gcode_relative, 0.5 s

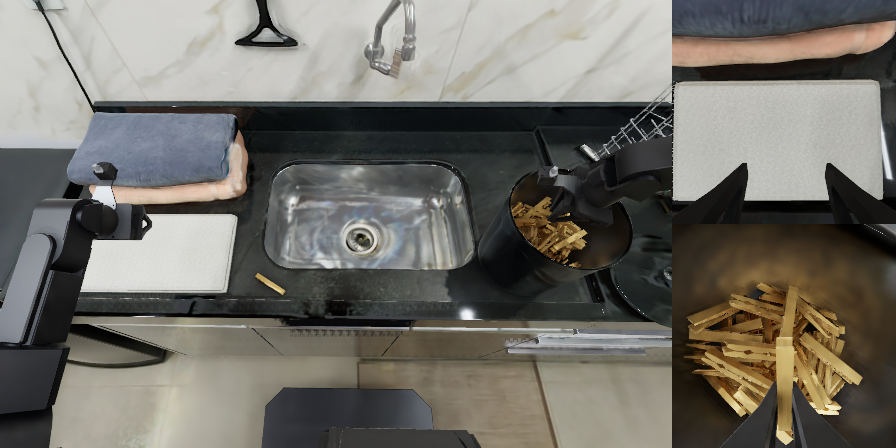R 474 -383 342, 6 21 -98, 97 -26 0, 10. L 454 468 315, 42 1 -91, 1 -100 0, 59. Camera 132 35 931, 47 2 -88, 2 -100 -1

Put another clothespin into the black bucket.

T1 G91 G1 X-0.3 Y-0.4 Z-9.5 A0.5 B0.5 C0.1 S39.7
T2 G91 G1 X0.0 Y0.0 Z0.0 A0.0 B0.0 C0.0 S59.5
